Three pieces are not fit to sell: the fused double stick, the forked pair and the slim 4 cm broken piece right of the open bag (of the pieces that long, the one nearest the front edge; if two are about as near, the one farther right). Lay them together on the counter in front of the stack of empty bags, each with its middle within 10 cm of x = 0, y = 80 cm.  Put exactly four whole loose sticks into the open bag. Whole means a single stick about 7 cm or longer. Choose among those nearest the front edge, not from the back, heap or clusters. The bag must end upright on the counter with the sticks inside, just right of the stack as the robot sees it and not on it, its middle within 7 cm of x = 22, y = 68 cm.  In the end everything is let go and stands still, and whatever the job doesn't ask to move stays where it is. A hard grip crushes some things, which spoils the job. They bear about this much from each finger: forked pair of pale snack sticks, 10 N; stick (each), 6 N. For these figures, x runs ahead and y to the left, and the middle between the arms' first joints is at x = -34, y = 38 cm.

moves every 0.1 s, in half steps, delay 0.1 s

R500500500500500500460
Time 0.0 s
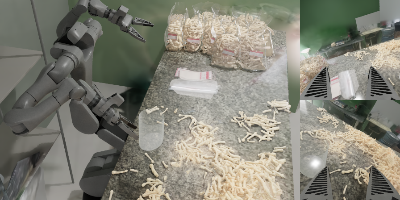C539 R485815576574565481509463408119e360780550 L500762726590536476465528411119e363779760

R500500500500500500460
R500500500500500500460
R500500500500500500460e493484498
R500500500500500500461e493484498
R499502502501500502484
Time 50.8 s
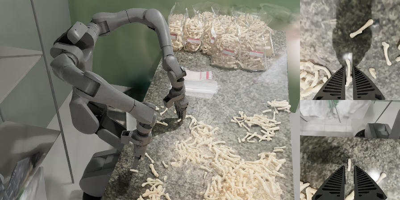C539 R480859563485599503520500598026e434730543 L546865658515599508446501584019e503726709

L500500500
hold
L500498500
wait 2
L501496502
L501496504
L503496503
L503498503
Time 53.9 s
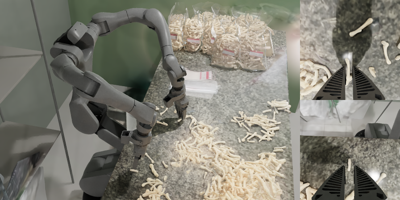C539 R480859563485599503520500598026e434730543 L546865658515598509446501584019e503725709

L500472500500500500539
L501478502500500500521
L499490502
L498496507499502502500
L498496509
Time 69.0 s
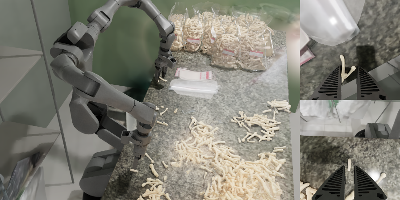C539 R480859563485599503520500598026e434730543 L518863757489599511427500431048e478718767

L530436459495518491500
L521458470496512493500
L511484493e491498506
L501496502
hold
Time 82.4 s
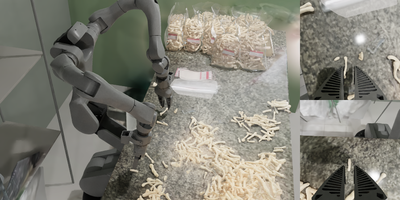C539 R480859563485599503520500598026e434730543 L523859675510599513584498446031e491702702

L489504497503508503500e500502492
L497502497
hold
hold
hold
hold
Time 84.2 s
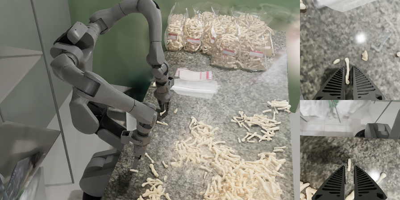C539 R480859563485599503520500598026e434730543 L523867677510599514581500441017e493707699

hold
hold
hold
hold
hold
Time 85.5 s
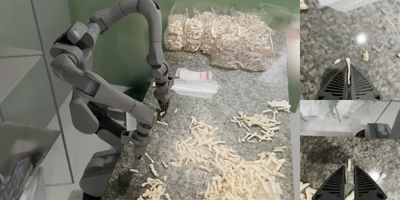C539 R480859563485599503520500598026e434730543 L522866678510598515581501442008e493706699

L503418489496504501500
L503402479494508502500
L508398461492514502500
L509402448490520503500
L509410433488526503500
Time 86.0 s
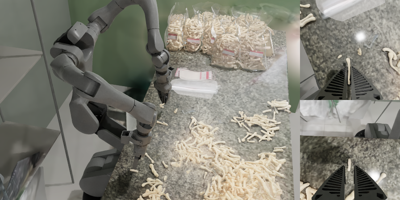C539 R480859563485599503520500598026e434730543 L521846673507599512577502436008e485693704

L511416425486528504500
L510422423486528504500
L509422425487528506500
L507422424487530506500
L507422424485530506500
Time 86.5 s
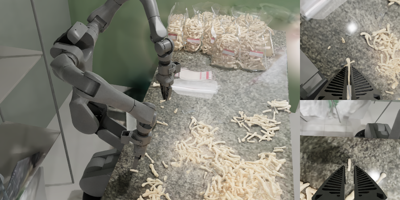C539 R480859563485599503520500598026e434730543 L522826654504600500558498419008e479687709

L505454457490516503500e488490493
L505486488e489492489
L502496499
L501496498
hold
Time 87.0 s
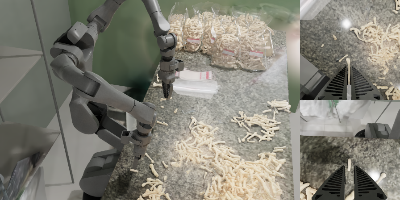C539 R480859563485599503520500598026e434730543 L523818647502600494550494414008e476684707

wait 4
L457486464502520499500e482488478
L356464404504562499500e435464437
L269470394512592499500e393452409
L300492448516576500500e403466422
L410506495512534499500e452488461
L485504506504508499500
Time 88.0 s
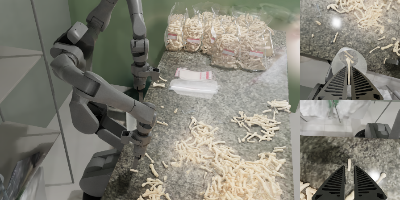C539 R480859563485599503520500598026e434730543 L487813629500600499501499400008e461678695

L500502506
L501502504
L503502503
L503502503
hold
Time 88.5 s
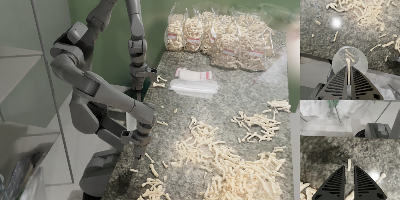C539 R480859563485599503520500598026e434730543 L485813629500600500499500400008e461678693

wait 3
L504528499e511512487
L513596494502496501500e535542453
L515672494502494501500e557580419
L501710498e562606405
L482696503502504501500e550608414
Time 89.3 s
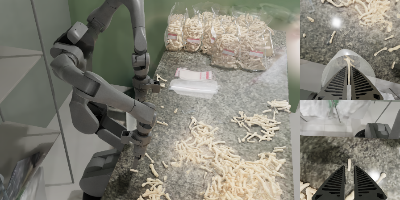C539 R480859563485599503520500598026e434730543 L489836628500600500502500400008e467687684

L476636504502506499500e528580441
L482560503e509536473
L496516501
hold
hold
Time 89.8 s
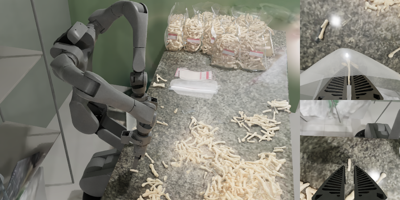C539 R480859563485599503520500598026e434730543 L486858629500600501499501400008e473701674

hold
hold
hold
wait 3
L499498498500500500521
L499498498500500500521
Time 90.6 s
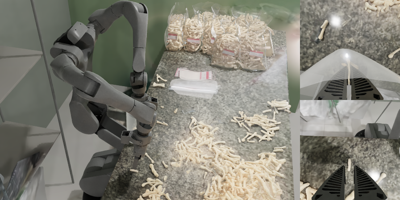C539 R480859563485599503520500598026e434730543 L486858629500600501499501400013e473700674

L498472501501500502511e514486527
L498444501e511470541
L502414499
L504392499
L501380498
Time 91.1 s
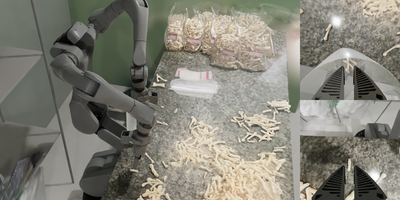C539 R480859563485599503520500598026e434730543 L486846629500600502499502400027e473694681

L501380498
L503380497498500499500
L507382496498502499500
L544400494496512499500
L578418491491522498500e494486522
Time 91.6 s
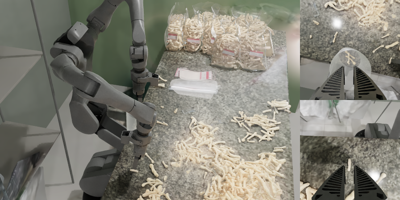C539 R480859563485599503520500598026e434730543 L489818629500600502497502400027e466682692

L590430495491524498500e501496510
L589426493493528498500
L552456494496516499500
L514490498e499502498
L496500501e492496494
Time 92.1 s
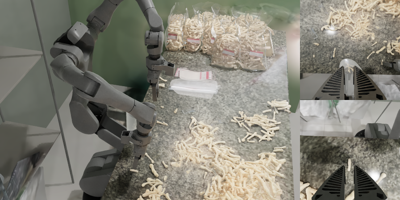C539 R480859563485599503520500598026e434730543 L507803628502600496480497402027e469682696

L495496497
L495496497
L493496498
L496498499
hold
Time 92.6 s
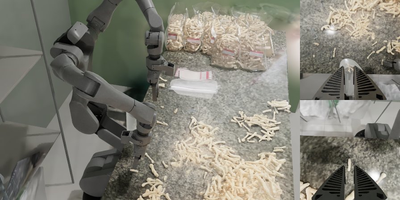C539 R480859563485599503520500598026e434730543 L507803628502600496480497402027e468682695

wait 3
L507516504e505506497
L525562516502500499500e522520488
L543620538505502497500e539540475
L546664556506506498500e551556466
L534684572506510500500e554568463
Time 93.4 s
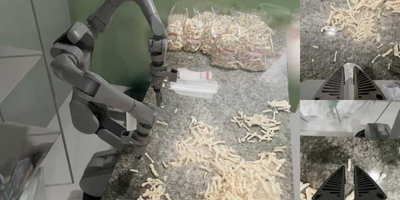C539 R480859563485599503520500598026e434730543 L514819633503600497478497402027e473686693

L513684579507514502500e552574463
L493664576505518505500e545572467
L482630565504516507500e535560474
L480580543503512505500e523540484
L488536518502506501500e509518494
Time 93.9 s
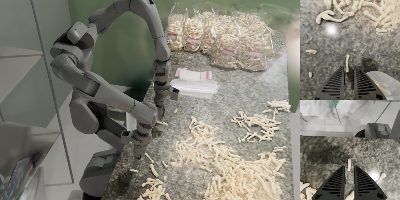C539 R480859563485599503520500598026e434730543 L516857650501600500467500406027e483701685

L499512502
L502504501
L502502501
L504502501
L504502501
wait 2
L504516501e507512496
L508544498e516534490
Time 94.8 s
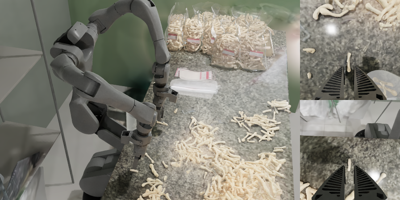C539 R480859563485599503520500598026e434730543 L515860651500600501465501406027e485704684

L506552498500498500500e517540487
L499530498e511524493
L498510499
L502500499
L502500499
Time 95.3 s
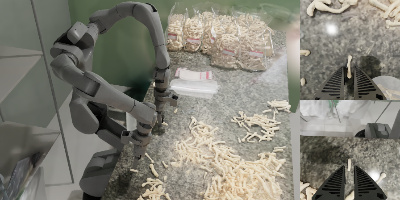C539 R480859563485599503520500598026e434730543 L516867651500600501466501406027e487709683

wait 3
L500500500500500500487
L500500500500500500487
L498500501500500500495
Le493500489
Le493500489
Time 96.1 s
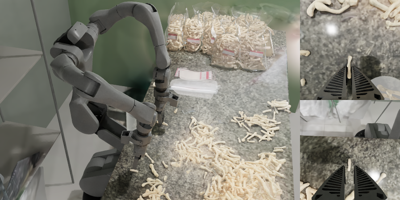C539 R480859563485599503520500598026e434730543 L516867651501600501466501406014e487709683

hold
hold
hold
L499498498501500502511
L500500500501500502511
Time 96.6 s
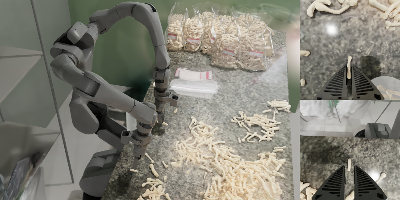C539 R480859563485599503520500598026e434730543 L516867651500600501466501406016e486709682

L502500499500500500506
hold
hold
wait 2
L500502500500500500492
L500502500500500500492
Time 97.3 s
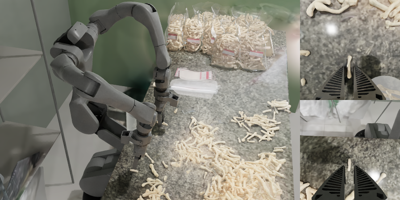C539 R480859563485599503520500598026e434730543 L516867651500600501465501406022e486709682

hold
hold
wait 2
L500502500500500500494
L500502500500500500494
hold
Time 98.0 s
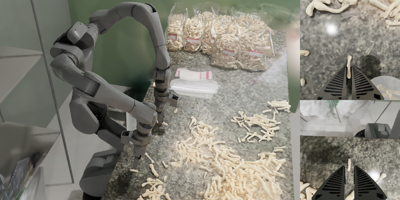C539 R480859563485599503520500598026e434730543 L516867651500600501465501406011e486709682

hold
hold
hold
L500472500
L500444500
L498412499
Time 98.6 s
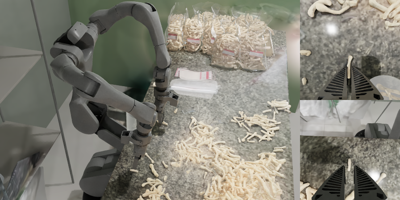C539 R480859563485599503520500598026e434730543 L516865651500600501466501406009e485707682

L497392497
L494382493e446426514
L491382490e442430514
L487384489
L482386486498502499500
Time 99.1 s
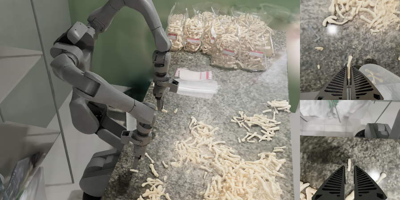C539 R480859563485599503520500598026e434730543 L514839650500600501466501406009e475692686

L479386483498504501500
L474388482
L473388476498504501500
L470390475
L483434484
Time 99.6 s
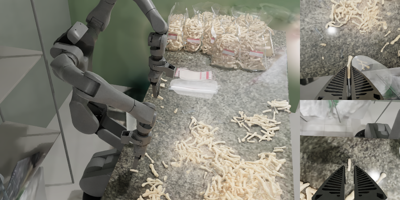C539 R480859563485599503520500598026e434730543 L507811645498600500464500407009e463681691

L497476497
L499496502
L499496502
L499498502
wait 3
L487508491500504500500e500500500
L458526466502510499500e505504497
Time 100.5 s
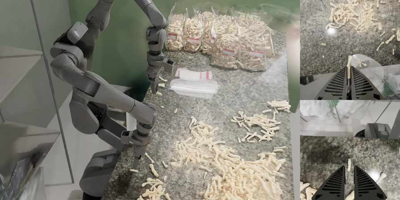C539 R480859563485599503520500598026e434730543 L506806643499600500463500407009e460678691

L426544441502516499500e512510493
L407550432502518499500e518512491
L410542441502516499500e519512493
L436528463500510500500e514510496
L476514488e506504500
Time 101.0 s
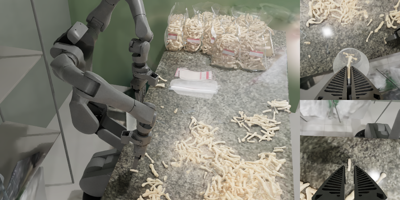C539 R480859563485599503520500598026e434730543 L486814628500600501450501413009e462680690

L498506501
hold
hold
hold
hold
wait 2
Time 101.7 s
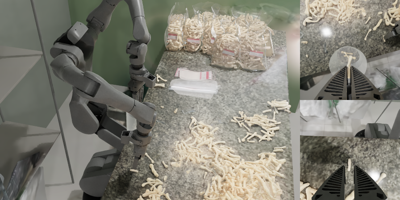C539 R480859563485599503520500598026e434730543 L485815628500600501449501414009e463682689

hold
L506526498e510510489
L514590498502496499500e530538465
L515658500e551574437
L503696503e557596425
L485684504501504504500e545598430
L476626502501506502500e527570453
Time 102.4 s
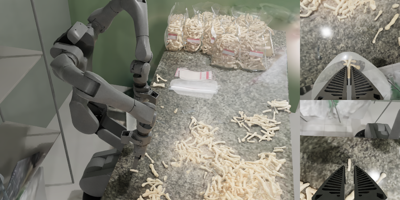C539 R480859563485599503520500598026e434730543 L489846627501600501451501413009e472694679

L482554501e509532479
L492514500
hold
hold
hold
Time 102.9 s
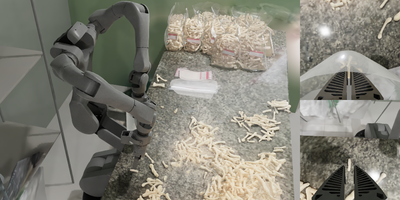C539 R480859563485599503520500598026e434730543 L486857627501600501449501414009e475702674

hold
L500498500500500500523
L500498500500500500523
L500474500500500500512
L500450500
L498420499e489454538
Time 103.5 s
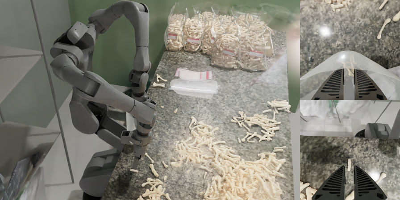C539 R480859563485599503520500598026e434730543 L487854627501600501449501414030e474700675

L500402500e485446545
L502396499
L502394499
L499394498
L501394498
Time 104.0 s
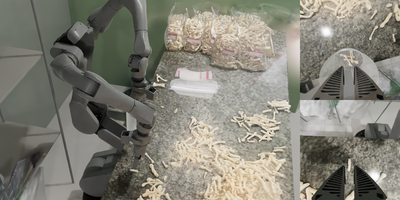C539 R480859563485599503520500598026e434730543 L486831628500600502449502414030e469688685

L502404522499490498500
L502414547499480498500
L503450534501486498500e452464523
L504480507e468484498
L498494501
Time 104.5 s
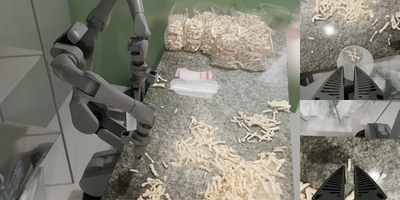C539 R480859563485599503520500598026e434730543 L487813634501600502457503410030e461678694

L496498499
L496498499
L496498499
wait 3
L497504511498488501500e496494509
L498514538499460502500e485484521
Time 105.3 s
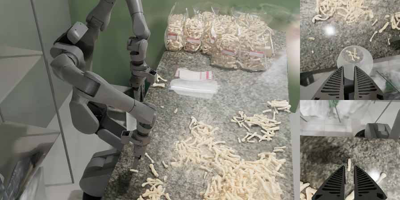C539 R480859563485599503520500598026e434730543 L486813634501600502458502409030e459677693

L505520565500440500500e477478529
L508516560501450498500e476480527
L506506531499478498500e487490514
L506500507
hold
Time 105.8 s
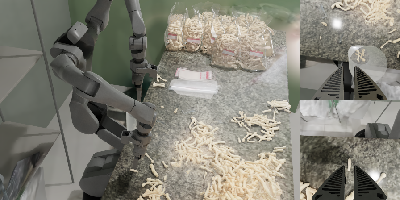C539 R480859563485599503520500598026e434730543 L486816645500600502490502401030e455674697

hold
hold
L502526499e508508485
L504576499e527526460
L502590506e533534454
L496554509e520520474
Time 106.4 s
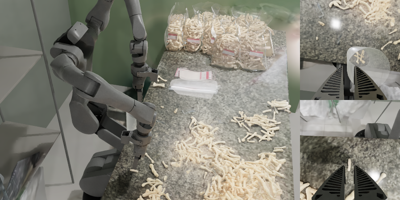C539 R480859563485599503520500598026e434730543 L487824644500600501490501400030e457676694

L499518504
L502504501
L502502501
L502502501
L502502501
hold
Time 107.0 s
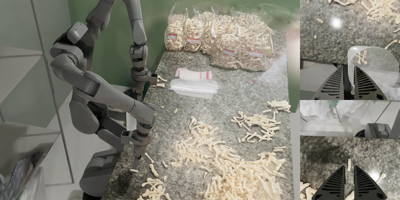C539 R480859563485599503520500598026e434730543 L486829644499600502490502400030e459678691

hold
hold
L500500500502500499469
L500500500502500499469
L499500498500500500489
hold
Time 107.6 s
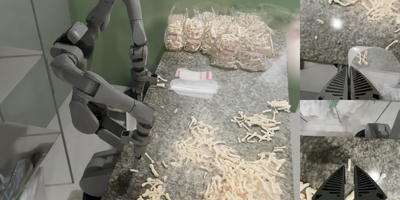C539 R480859563485599503520500598026e434730543 L486829645500600502490502401004e459678691

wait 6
L500474500
L500446500
L522426513497490497497
L541418528494480493497
L529448523497488495497
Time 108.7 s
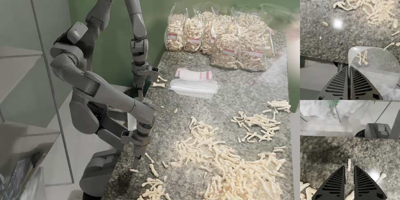C539 R480859563485599503520500598026e434730543 L489819647501600502495502400004e456675696

L508480506
hold
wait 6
L525494500498490499497e508502506
L583482503492466494497e529506523
L657472520487436491497e556514545
